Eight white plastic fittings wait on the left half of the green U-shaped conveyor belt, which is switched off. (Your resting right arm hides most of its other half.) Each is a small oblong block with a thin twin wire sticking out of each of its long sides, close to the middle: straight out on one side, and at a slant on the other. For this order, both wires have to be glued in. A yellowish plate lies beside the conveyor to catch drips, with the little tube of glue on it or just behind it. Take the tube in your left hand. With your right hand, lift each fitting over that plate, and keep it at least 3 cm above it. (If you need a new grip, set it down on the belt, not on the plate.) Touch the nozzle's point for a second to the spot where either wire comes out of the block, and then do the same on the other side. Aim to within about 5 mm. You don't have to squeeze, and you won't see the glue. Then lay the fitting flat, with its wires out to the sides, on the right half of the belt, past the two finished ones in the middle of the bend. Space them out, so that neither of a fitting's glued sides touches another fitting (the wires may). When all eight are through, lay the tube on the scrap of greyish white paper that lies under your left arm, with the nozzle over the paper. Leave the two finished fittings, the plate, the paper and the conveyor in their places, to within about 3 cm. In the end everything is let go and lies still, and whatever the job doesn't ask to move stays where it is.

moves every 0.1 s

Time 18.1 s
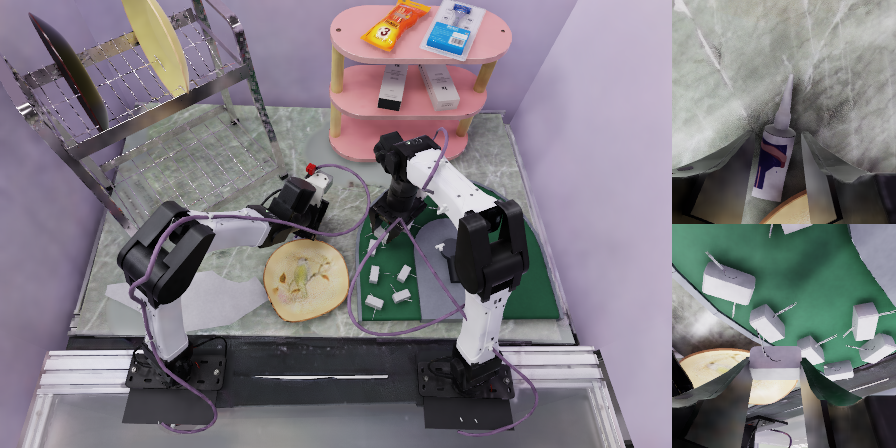C561 R536720366499600497572499431038 L494736385537570561586498450041

L497507498
L497506498
L497506497
L497506497
L498504498
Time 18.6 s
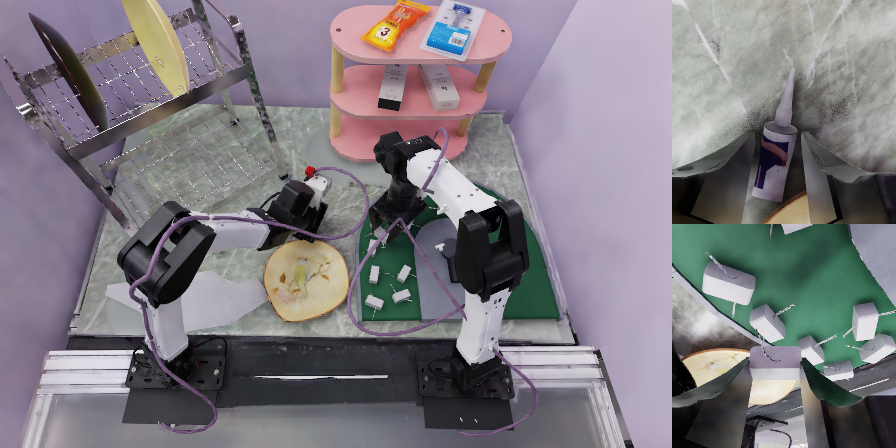C561 R536720366499600497572499431038 L494738385537570561586499449041

hold
hold
hold
hold
hold
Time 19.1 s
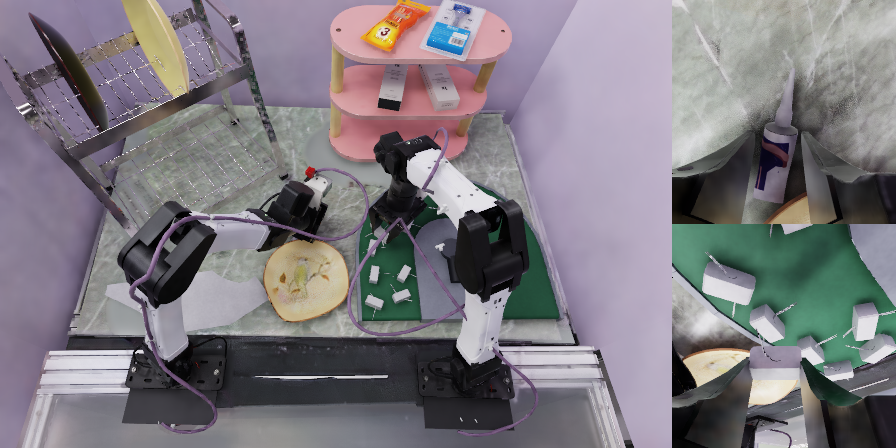C561 R536720366499600497572499431038 L494738385537570561586499449041

L499500500499500500460
L499500500499500500460
L499500500500500500472
L500500499500500500472
L500500499500500500473
L500499502
L500498505
L499494512
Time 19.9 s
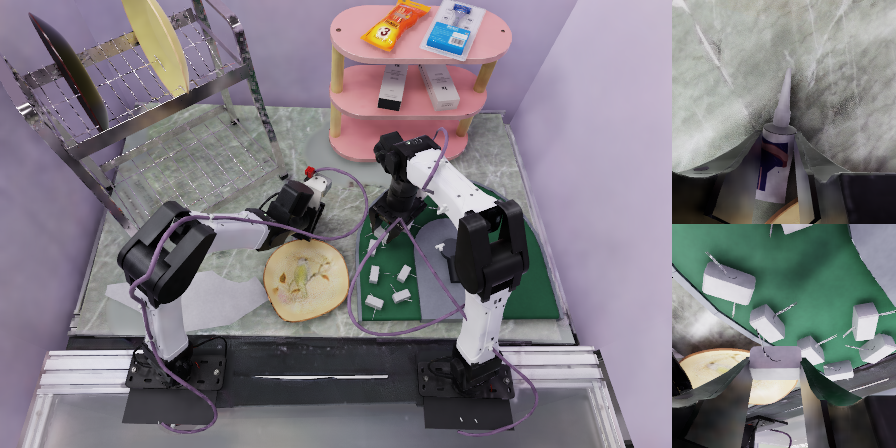C561 R536720366499600497572499431038 L494738385538570561586499448028

L498490519
L499477521
L500465519
L503450508504501501490
L504439499507502502490
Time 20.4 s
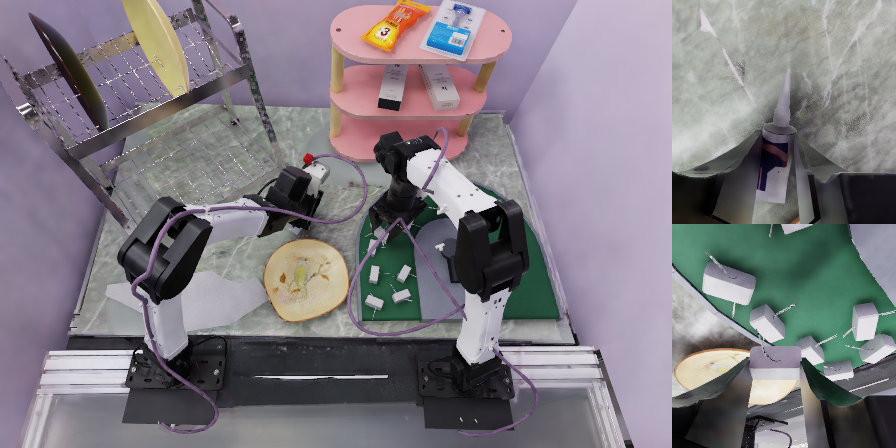C561 R536720366499600497572499431038 L492733390536571560586500449028

R497498500 L500441480512501504490
R494496500 L498444468517500506490
R487494500 L497460454521500508490
R481493500 L492479447522499511490
R477492500500495500490 L489487450525496512490
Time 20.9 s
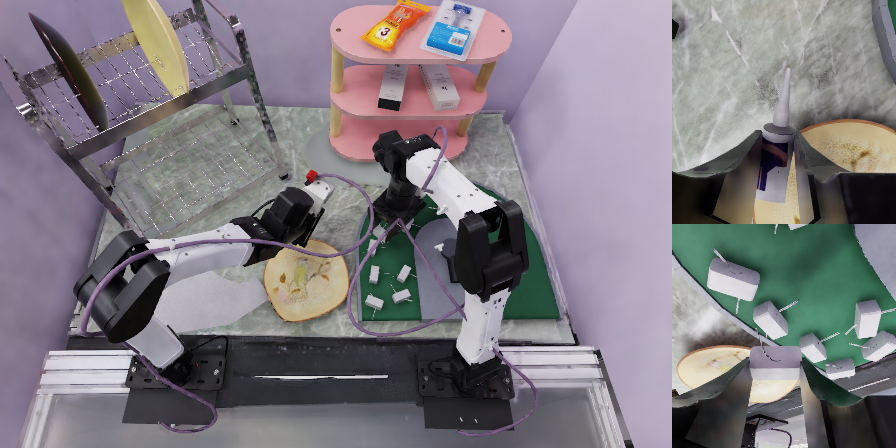C561 R535718366499600499573500431038 L491722373533564570582517446028

R473495499499490499490 L488485456528494512490
R474499497497479499490 L490478460531493510490
R475503496497469498490 L489473462533492509490
R477503495497457498490 L488474467532490508490
R477502494498449498490 L486478470531489507490
